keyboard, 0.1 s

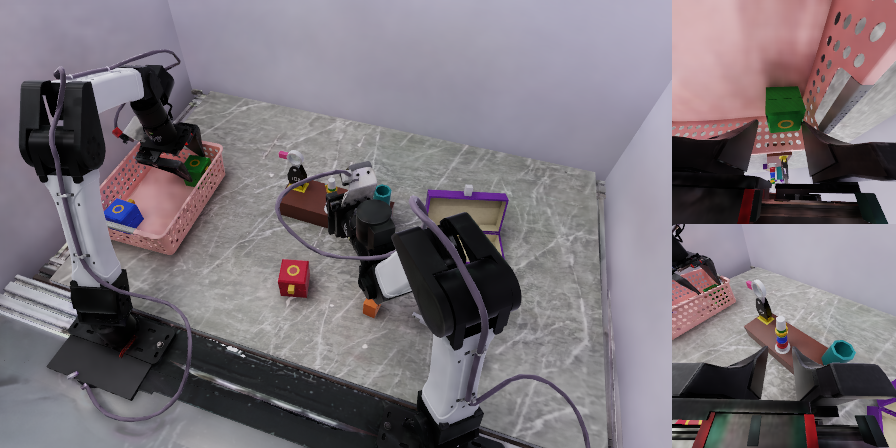R 2 681 600, -35 10 93, 94 1 35, 39. L -347 734 768, 4 99 12, 24 -13 96, 72. Camera 799, 0 78 62, 100 1 0

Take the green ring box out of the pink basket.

L> f3 k2
